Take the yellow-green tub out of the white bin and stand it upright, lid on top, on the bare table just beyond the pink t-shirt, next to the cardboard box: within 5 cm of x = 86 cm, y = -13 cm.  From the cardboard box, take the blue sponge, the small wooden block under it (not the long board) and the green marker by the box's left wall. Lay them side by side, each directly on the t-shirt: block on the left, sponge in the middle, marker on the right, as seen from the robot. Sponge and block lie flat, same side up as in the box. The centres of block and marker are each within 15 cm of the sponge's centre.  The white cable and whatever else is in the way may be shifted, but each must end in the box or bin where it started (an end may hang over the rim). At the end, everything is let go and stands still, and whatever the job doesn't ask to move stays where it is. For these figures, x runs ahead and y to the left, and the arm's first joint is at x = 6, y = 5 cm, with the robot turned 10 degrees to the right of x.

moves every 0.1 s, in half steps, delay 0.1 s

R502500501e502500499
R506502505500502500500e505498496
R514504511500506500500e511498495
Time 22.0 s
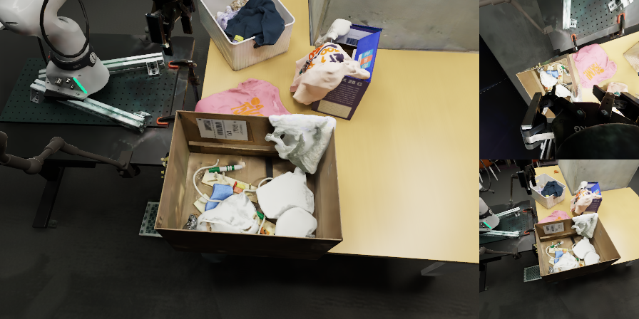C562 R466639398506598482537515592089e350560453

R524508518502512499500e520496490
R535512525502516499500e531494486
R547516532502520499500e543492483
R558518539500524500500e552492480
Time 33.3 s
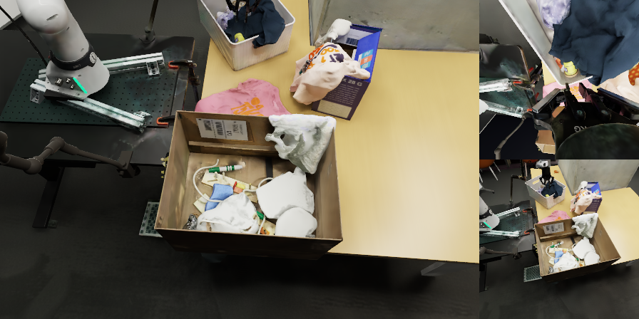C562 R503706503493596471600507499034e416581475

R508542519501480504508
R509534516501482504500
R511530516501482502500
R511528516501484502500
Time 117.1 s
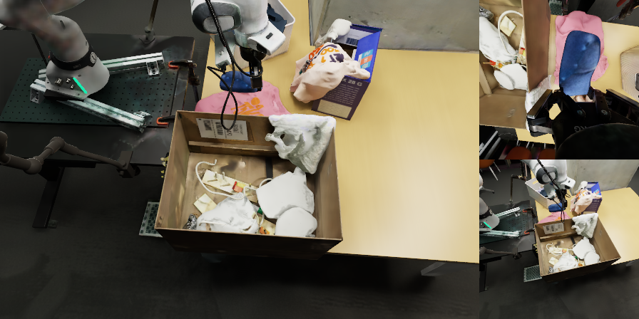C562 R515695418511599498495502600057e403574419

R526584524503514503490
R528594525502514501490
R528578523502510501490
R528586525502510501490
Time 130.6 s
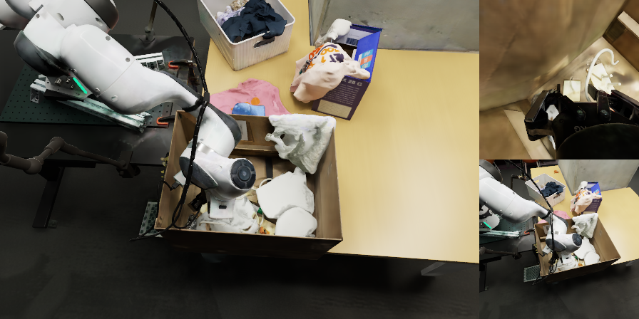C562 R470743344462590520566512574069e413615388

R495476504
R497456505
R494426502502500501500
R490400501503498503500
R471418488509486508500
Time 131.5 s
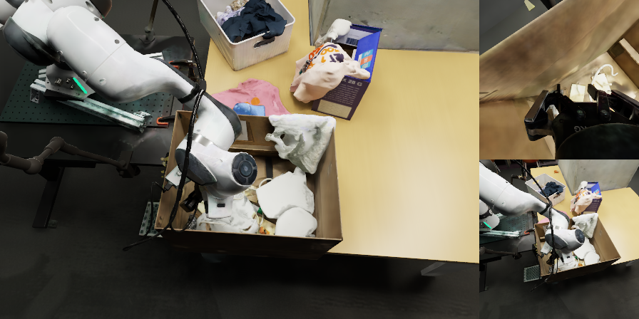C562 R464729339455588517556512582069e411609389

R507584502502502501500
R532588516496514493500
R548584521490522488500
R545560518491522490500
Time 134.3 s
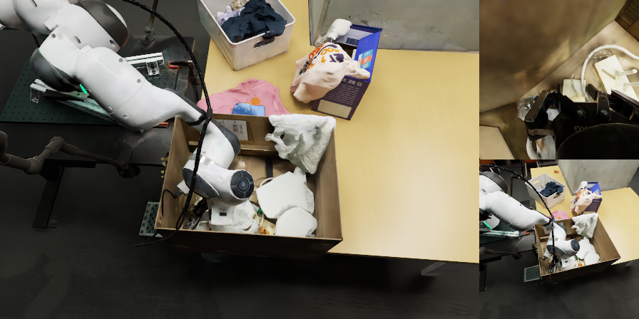C562 R469757343462590519566512574069e415626386

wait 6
R499488502
R499478502
R501468504501494498500
R504458505501490496500
R508464512501478489500
R512474519501468483500
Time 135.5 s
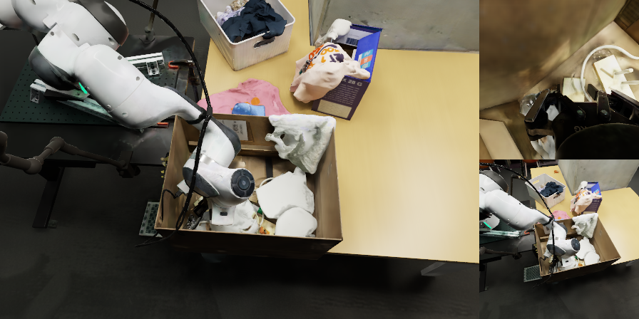C562 R471755343463591518565511575069e415624386

R511486522501464481500
R506490521501462483500
R501492516502466485500
R500494513500470487500
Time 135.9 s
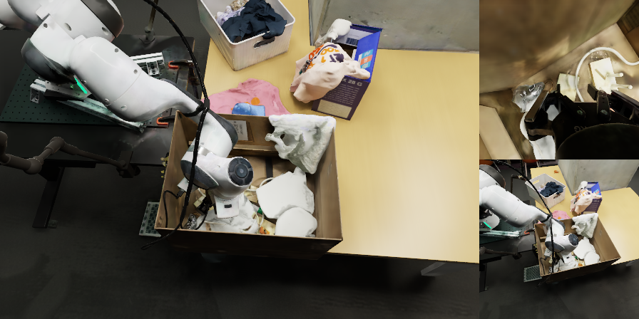C562 R474754345469594514554506584069e414619387

R501496510500470487500
R502498512500470485500
R501496510499476490500
R497492509500482494500
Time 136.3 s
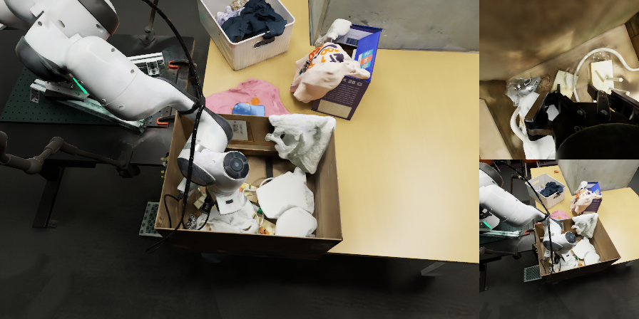C562 R476756346474596510544502590069e412618386

R493488506499488496500
R495486504499490498500
R495486504499492498500
R495486504499492498500
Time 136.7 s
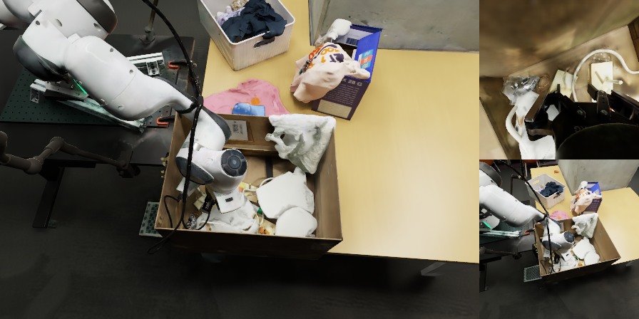C562 R476756346475596510541502591069e411617386

R495488504
R494492502
R496496501
hold
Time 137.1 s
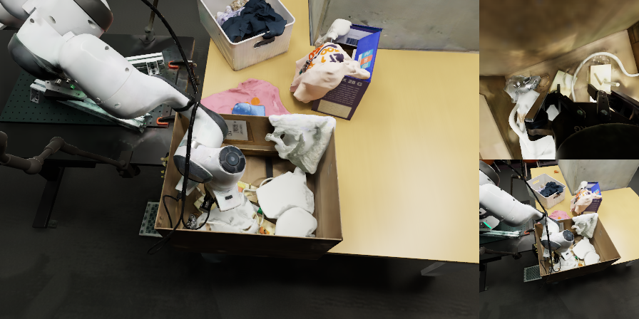C562 R475754347476597509539501592069e410615386

hold
hold
hold
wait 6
R501502498500500500460
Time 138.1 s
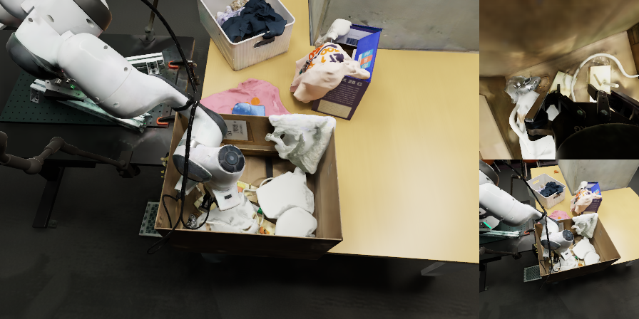C562 R475754347476597509538501592069e410614386

R501502498500500500460
R501502498500500500460
R501502498500500500460
R501502498500500500460
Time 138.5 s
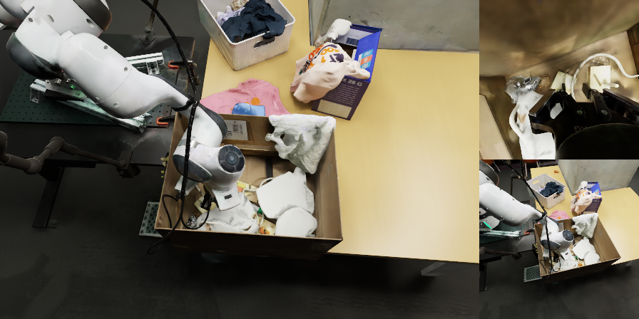C562 R475754347476597509538501592042e410614386

R502502499500500500462
R502502499500500500472
R502502499500500500482
R502502499500500500491
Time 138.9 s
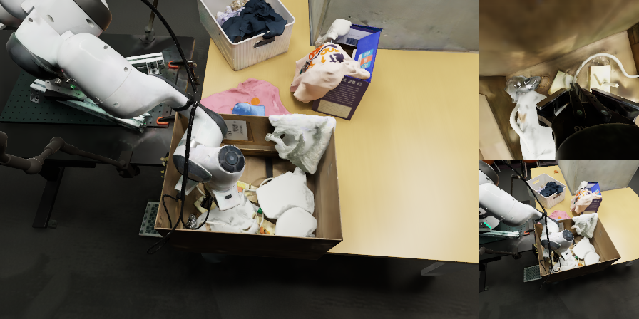C562 R475754347476597509538501592007e410614386

R502502499500500500494
R502502499500500500494
R502502499500500500494
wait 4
R510492505501506502494
R519482509501510502494
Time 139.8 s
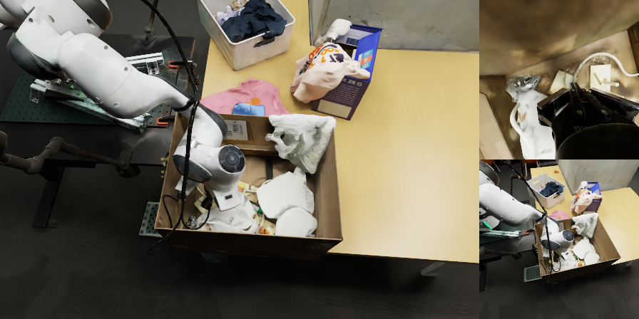C562 R475754346476597508538501592006e410615386

R534482517502522501494
R543484525502532501494
R543488527504536501494
R532494522505530503494
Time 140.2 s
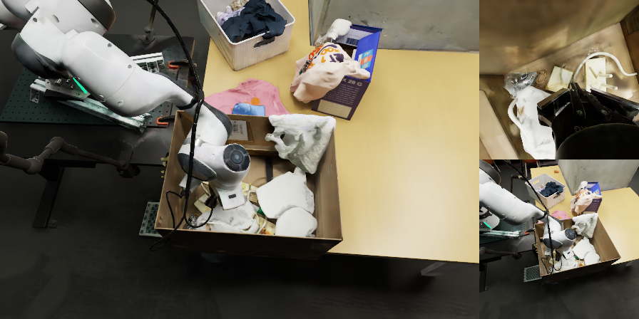C562 R480753347478597509545502589006e411615387

R525496520505528503494
R522496516505526503494
R522496516505524503494
R520494517505522503494
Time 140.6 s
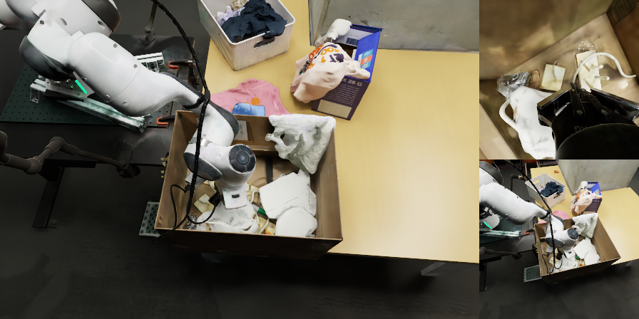C562 R484753349479597512554501584006e413617387

R520494517504522501494
R520494517504522501494
R520492517504522501494
R515492514505518503494
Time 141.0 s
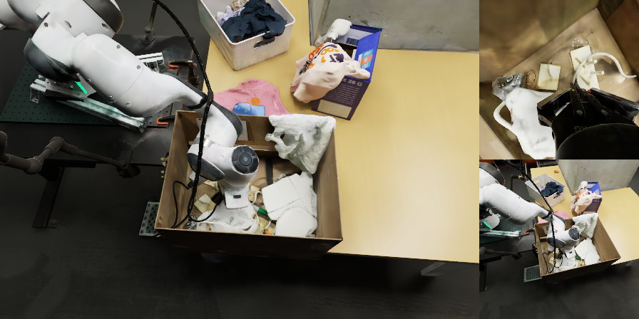C562 R487753350480597514560501580006e414619388

R510492514505514503494
R506492513505510503494
R503492511504508501494
R503492511504508501494
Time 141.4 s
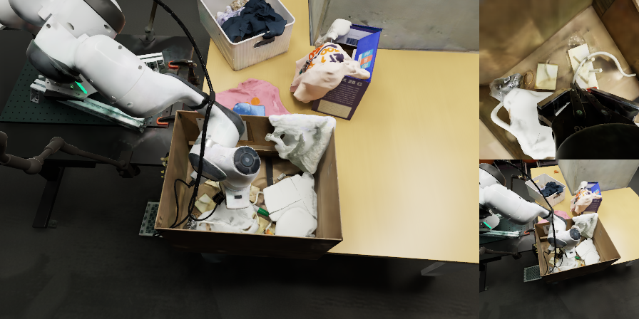C562 R488753351480597515563501578006e415620388

R503490511504508501494
R501490510504506501494
R500492508
R499496504
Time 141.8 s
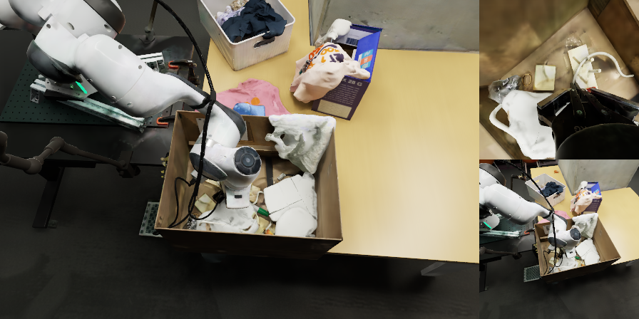C562 R489753352481597517565500576006e415620388

hold
hold
hold
hold
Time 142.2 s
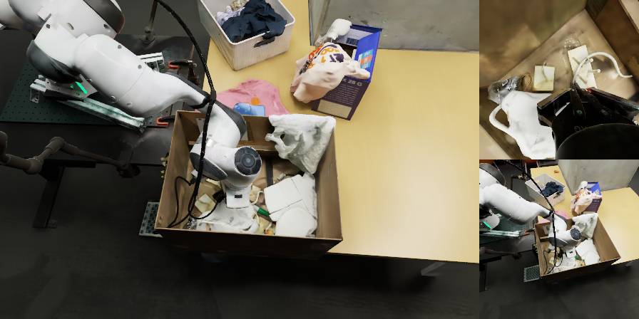C562 R489752352481597517565499576006e415620388

hold
hold
hold
R498498501499500502540
R498496501499500502540
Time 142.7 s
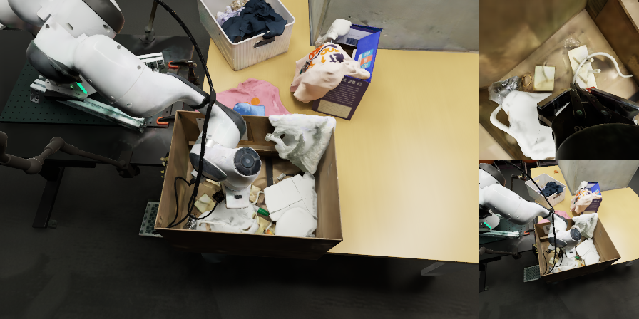C562 R489752352481597518566499575006e415620388

R498470501498500501540
R499442498498500501540
R476426489500500508540
R448416480500500515534
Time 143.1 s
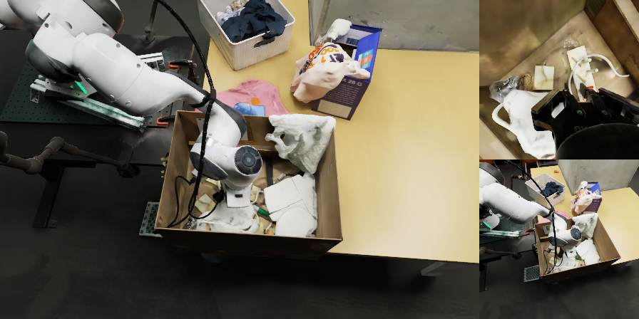C562 R489750352481596518566499576039e414618388

R422438469500502521525
R408462465501500525516
R418484470500500521507
R422514469498498521500
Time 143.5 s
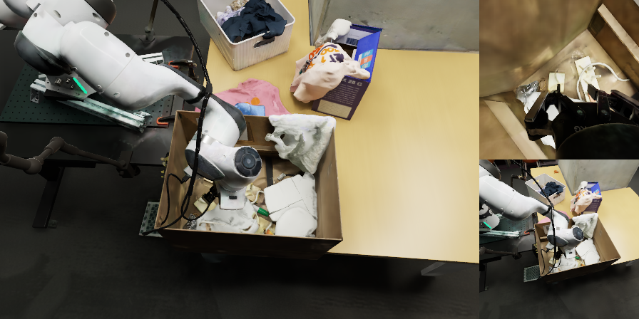C562 R480741348472594520567505574069e412614388

R428530467498496521500
R445530470496494516500
R467544474497494511500
R485550479495492506500
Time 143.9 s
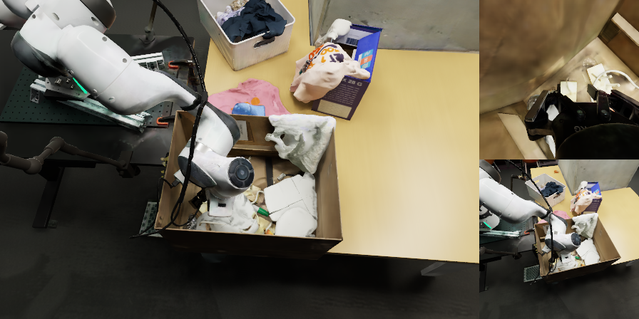C562 R470744346464591522568509573069e411615387

R496554480495492506500
R500552479495492504500
R503540476494492502500
R503534476494492502500
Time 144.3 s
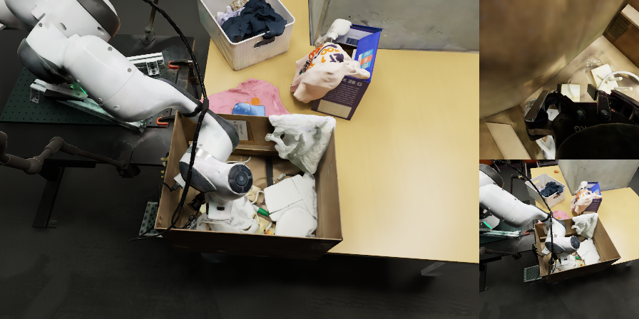C562 R469750347463590523568510573069e412619386

R505530474494492500500
R505530474492492500500
R503530474492492500500
R505532474492492500500
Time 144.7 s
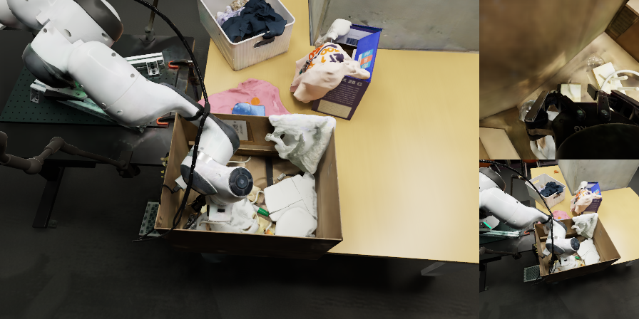C562 R469753347462590523568510573069e413622386

R505532474492492500500
R505528474491492498500
R505522475493492498500
R505516475493492498500
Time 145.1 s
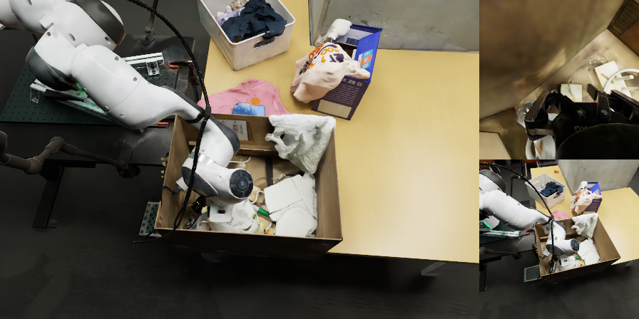C562 R469756347462590523568510573069e414624386

R505512474494492500500
R505510474494492500500
R505512475494492500500
R504510480494494500500
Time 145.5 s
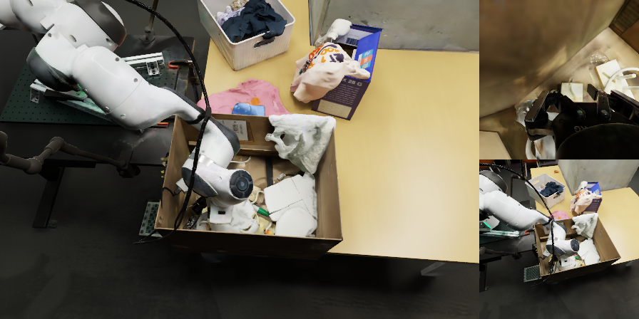C562 R469756345462590522567510574069e414625386

R503510489496496499500
R502506493
hold
hold
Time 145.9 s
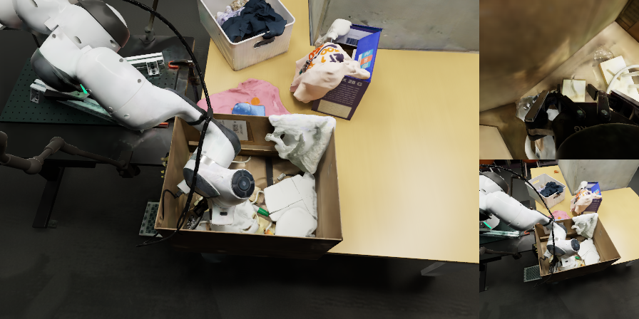C562 R469758344462590519565512575069e415626386

hold
hold
hold
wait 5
R499498502500500500460
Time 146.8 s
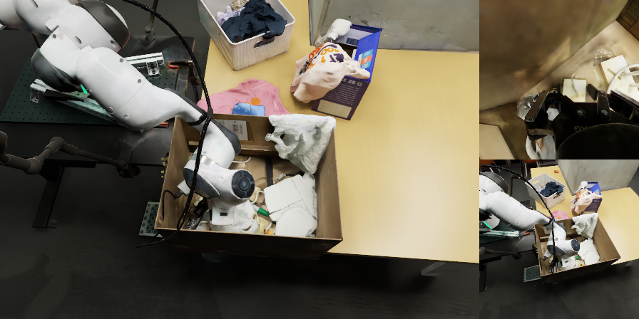C562 R469758343462590519565512575069e415626386

R499498502500500500460
R499498502500500500460
R499498502500500500460
R499498502500500500460
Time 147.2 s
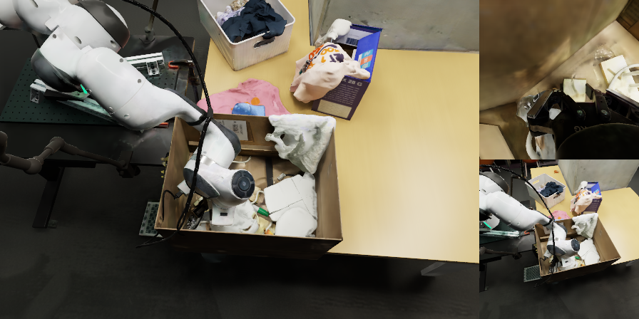C562 R469758343462590519565512575056e415626386

R499498502500500500460
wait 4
R499484502
R499468502
R499432502
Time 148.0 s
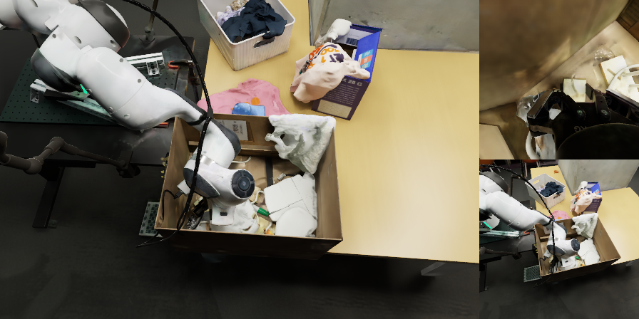C562 R469757343462590519565512575056e415625386

R500398500
R499362504
R495338512
R495328525503506503490
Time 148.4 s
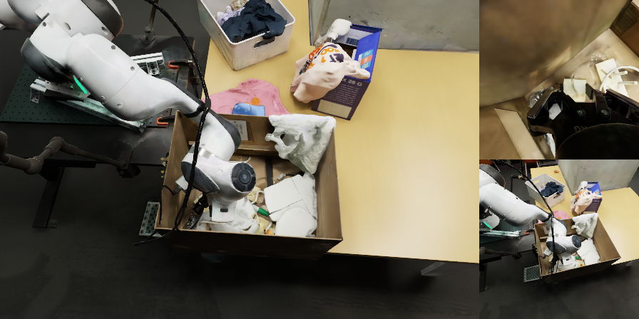C562 R471746342463591517565513575056e413617387

R494328537505510503490
R495332547505512503490
R497336553505514503490
R500338556505516503490
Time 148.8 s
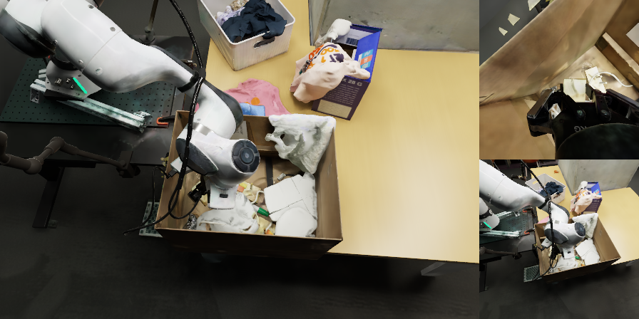C562 R472722344463591518566512574056e409603391

R503340560503518503490
R510348574503522503490
R514356588503526503490
R519384597505528503490
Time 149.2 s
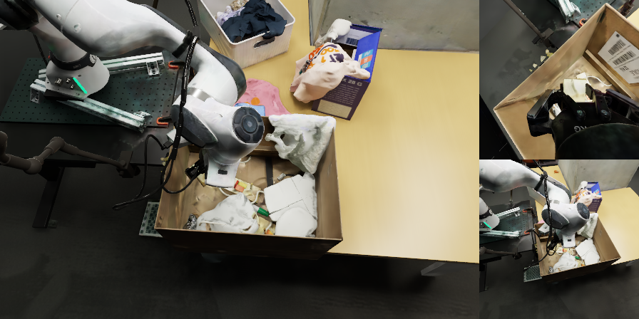C562 R474700351464591520571512569056e406591398

R519410599503528503490
R519430597503528503490
R512454574503520503490
R515466577503522503490
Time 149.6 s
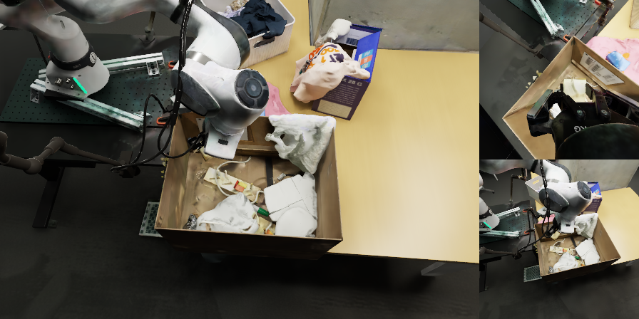C562 R478687363467591525579512561056e403584404

R519472584503524503490
R525472597504526501490
R523476577502522501490
R525480578500522500490
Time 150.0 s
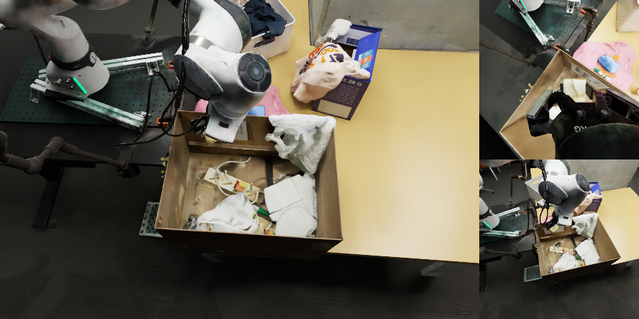C562 R480684374468590529584512553056e402580407

R529484581500524500490e499474540
R534486594501528498490
R527486575499522498490
R524486574500522500490
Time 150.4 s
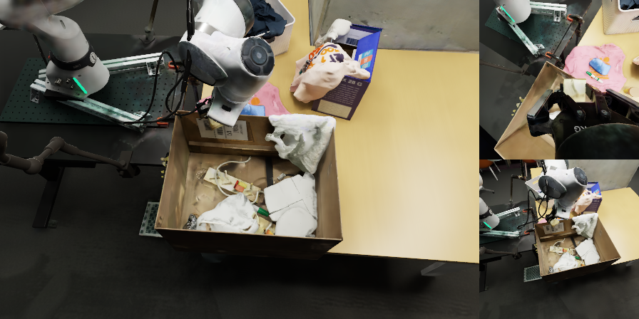C562 R484684386471590532589512545056e402578411

R525486578500524500490
R530488587500528500490
R525490570500524500490
R527492575500522500490
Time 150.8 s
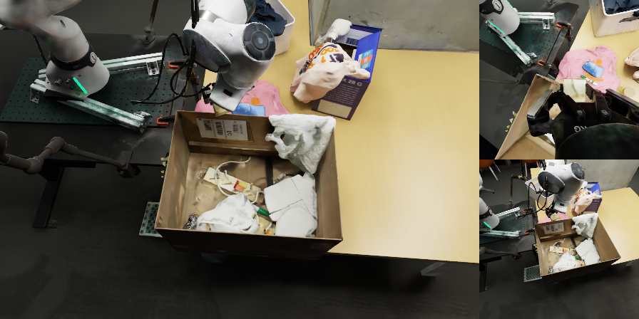C562 R488684397474590534592513536056e402576415

R530496581499524498490
R534500592501526498490
R527498575500522500490
R527504575500520500490
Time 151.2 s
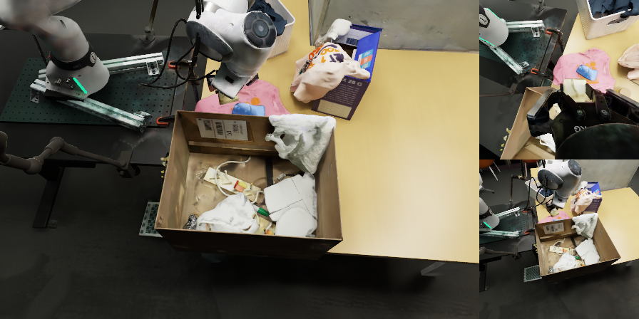C562 R492685407478591536595512527056e403574418

R529510577502522499490
R533518588502524499490
R527512569502520499490
R527520569502518499490
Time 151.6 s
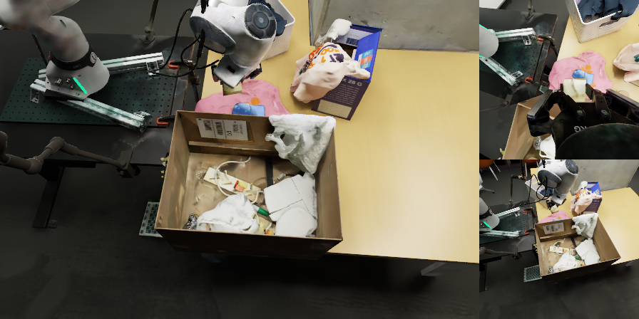C562 R495689418481591537597512519056e404574421

R529528570502518499490
R532538578502520499490
R528530565504516501490
R530540564504514501490
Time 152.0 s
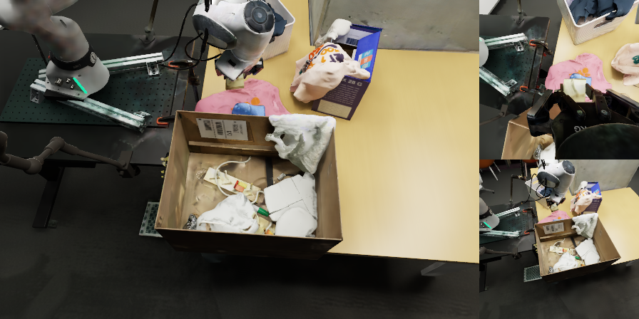C562 R497694427484591537598512513056e405574423

R533548561504514501490
R537560566506516500490
R531548555506514500490
R531556555506512500490
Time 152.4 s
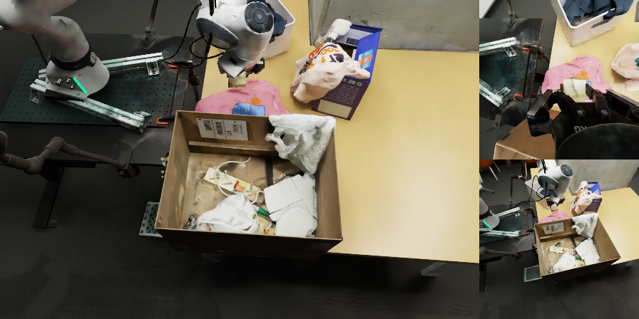C562 R499702434486592538599512509056e408576423

R533560553504512501490
R534570557504512501490
R531556547505510503490
R530562545503510503490
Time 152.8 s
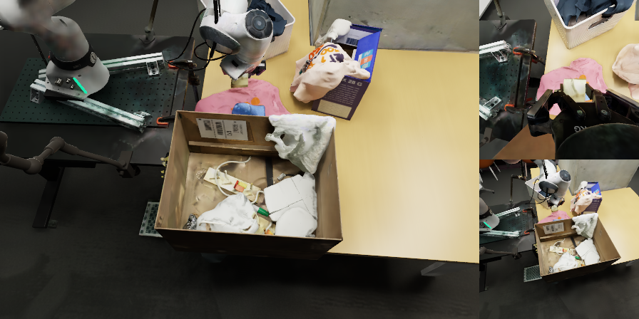C562 R502711442487591539599511505056e413580421

R531568541502510501490e551544503
R534576544501510502490
R532562536501508502490
R534564542503510503490
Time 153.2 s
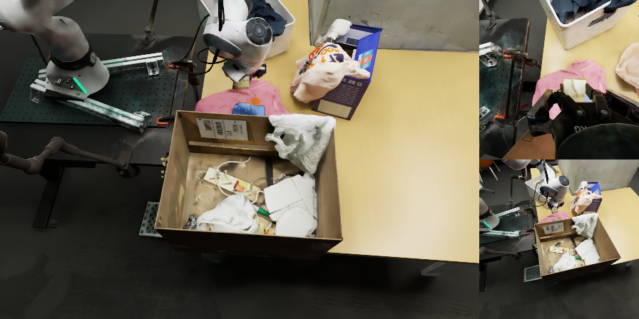C562 R503720448488591540599511503056e418584421

R538568543502510501490
R541576546502510501490
R536564537502510501490
R536570535501510504490
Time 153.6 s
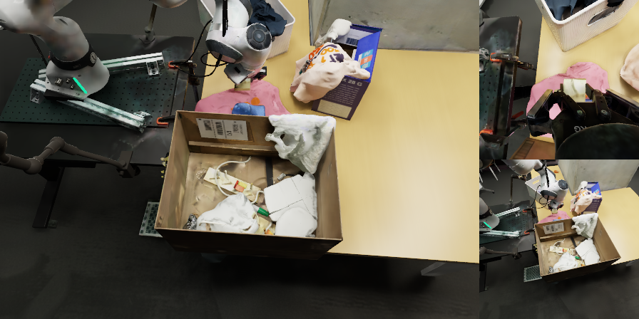C562 R505730454490591540599511501056e424590422

R536578531501510504490
R536582531501508502490
R535570525501508502490
R530568516501506502490
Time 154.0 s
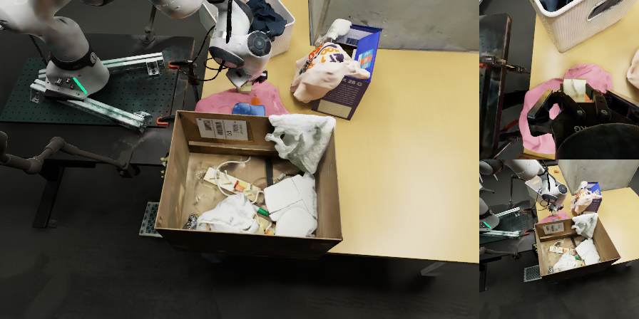C562 R506739459490591541599511499056e429597422

R527560507
R525556501
R525552499
R523546499
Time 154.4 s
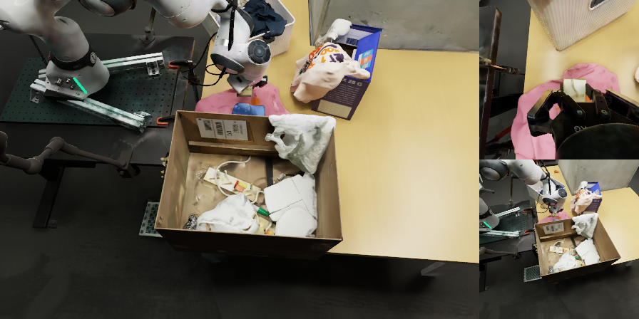C562 R507747460491590542599511498056e433602422

R523540499
R521534500
R521532500
R521530500
